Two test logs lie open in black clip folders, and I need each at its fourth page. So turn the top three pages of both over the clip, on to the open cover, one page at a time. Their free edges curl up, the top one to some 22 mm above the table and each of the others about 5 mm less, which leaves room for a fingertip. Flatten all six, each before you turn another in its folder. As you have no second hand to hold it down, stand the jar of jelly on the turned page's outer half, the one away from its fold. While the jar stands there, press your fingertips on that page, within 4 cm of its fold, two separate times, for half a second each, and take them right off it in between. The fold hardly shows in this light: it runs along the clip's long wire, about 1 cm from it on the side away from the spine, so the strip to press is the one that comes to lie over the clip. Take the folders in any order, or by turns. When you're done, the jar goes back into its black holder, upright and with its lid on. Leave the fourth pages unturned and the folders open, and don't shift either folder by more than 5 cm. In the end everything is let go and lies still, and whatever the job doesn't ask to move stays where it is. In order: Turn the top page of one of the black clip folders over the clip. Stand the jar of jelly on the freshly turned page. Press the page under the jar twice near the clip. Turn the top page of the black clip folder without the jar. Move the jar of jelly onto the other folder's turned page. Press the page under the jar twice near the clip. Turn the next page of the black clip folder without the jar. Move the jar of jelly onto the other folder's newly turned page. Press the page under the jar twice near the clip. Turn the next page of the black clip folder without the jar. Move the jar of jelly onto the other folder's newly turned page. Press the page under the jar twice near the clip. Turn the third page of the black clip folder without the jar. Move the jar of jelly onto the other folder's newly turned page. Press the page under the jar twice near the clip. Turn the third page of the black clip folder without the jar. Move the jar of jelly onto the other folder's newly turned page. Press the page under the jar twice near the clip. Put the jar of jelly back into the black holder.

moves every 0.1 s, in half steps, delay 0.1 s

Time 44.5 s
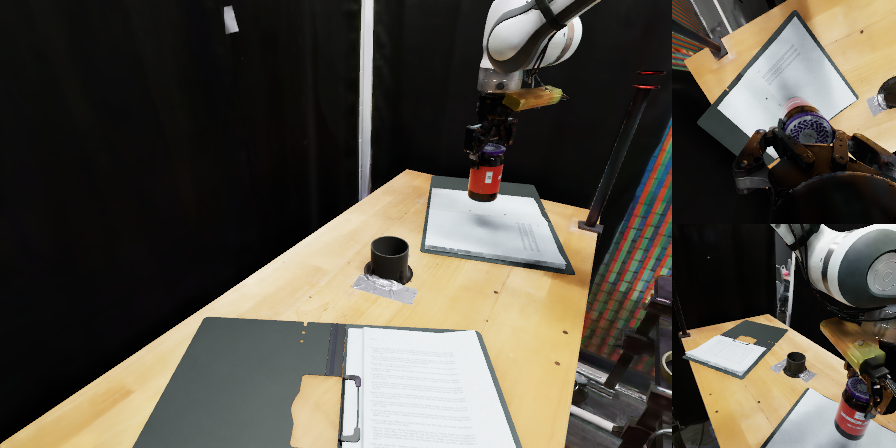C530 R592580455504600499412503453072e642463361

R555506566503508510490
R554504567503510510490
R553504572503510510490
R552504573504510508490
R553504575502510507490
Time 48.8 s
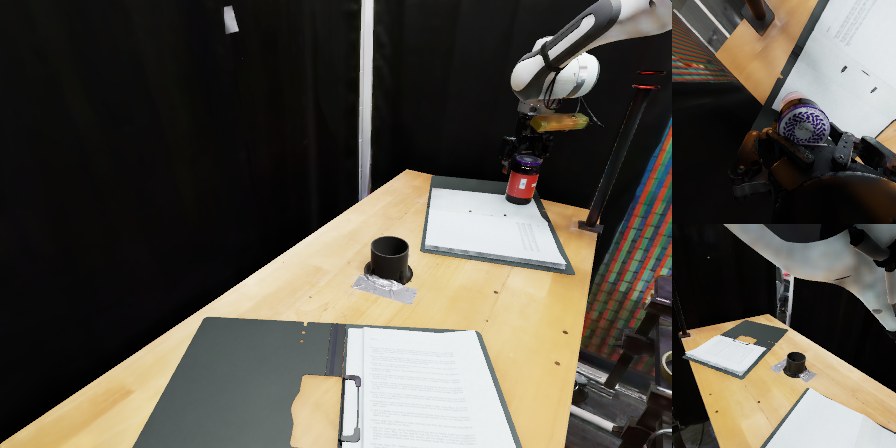C530 R631599490501600501402501480087e648482383

R501498496
R501494496
R501494496
R502494494
R502496494
R502496494
R502496494
R505478491
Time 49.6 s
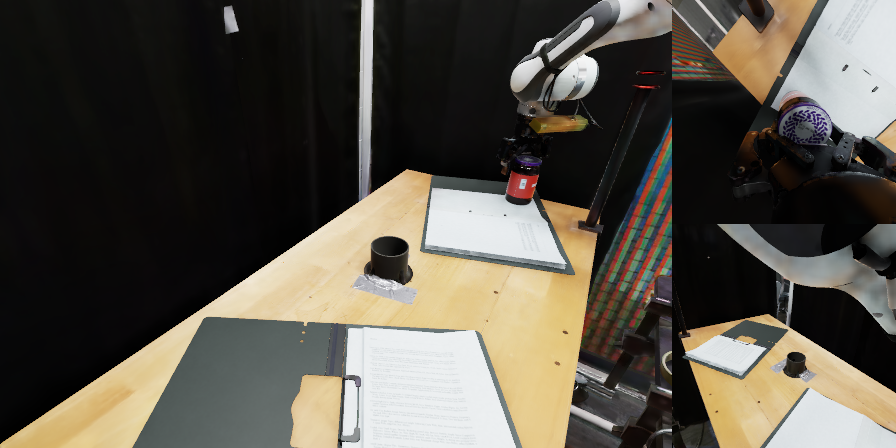C530 R631600491500600501402500480088e648482384

R505460491
R507430488
R510406485
R511406476
R512416469
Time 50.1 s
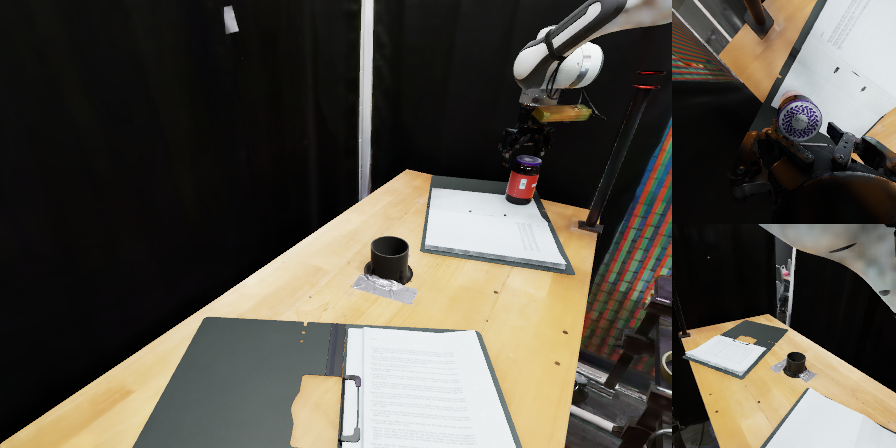C530 R631592490499600500402499480088e649479382

R506450447498500496480
R499478426499500494480
R491500407499500492464
R486508398501500493473
R486516398503502492464
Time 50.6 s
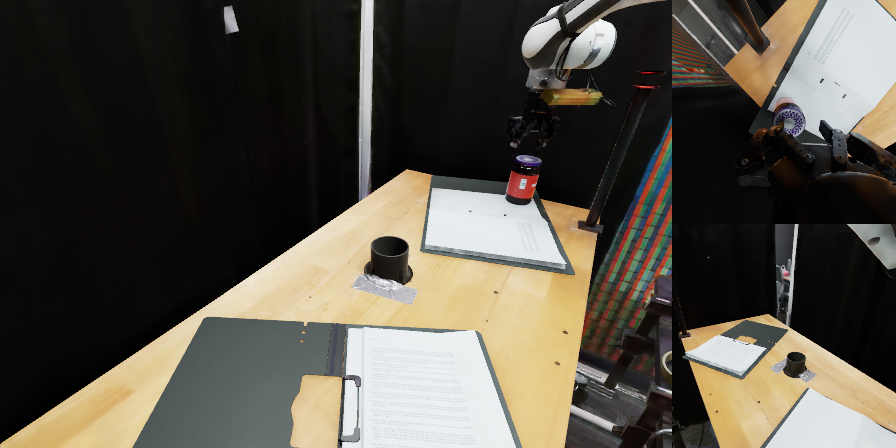C530 R628583482497600498402497479062e650471376

R489520400505504494473
R497534406506506492468
R503544411508506493478
R507556419507506495476
R509564426507504495485
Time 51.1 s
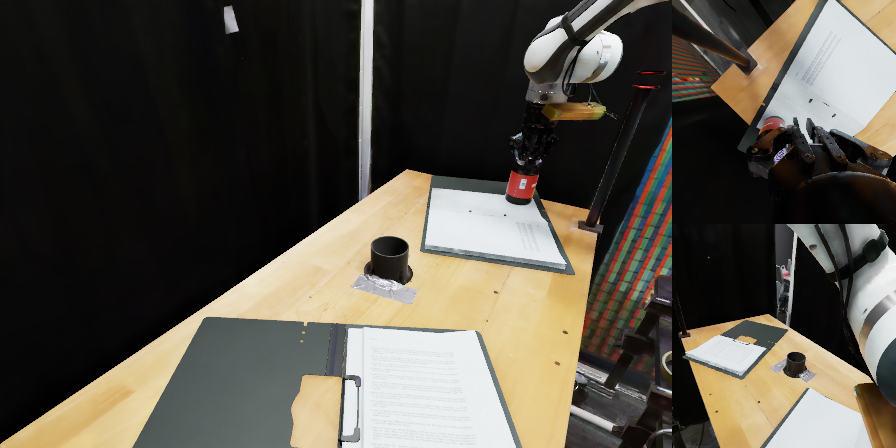C530 R623590467498600497402498478019e649465369

R510570439507504495484
R505576451505506497490
R503582464505506497500
R500586477504506498500
R500568490506506499500
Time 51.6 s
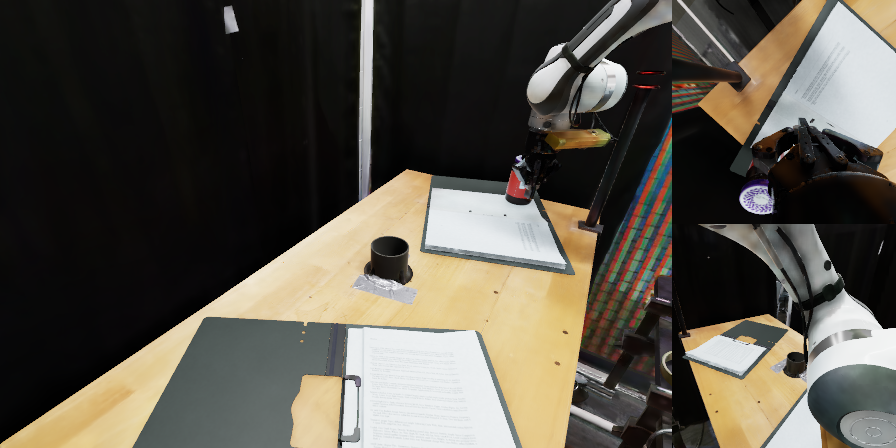C530 R624603458500600498403499477001e647466368

R500562497506506499500
R502554501506506499500
R502540501506504499500
R503534502506504499500
R502528504506504499500
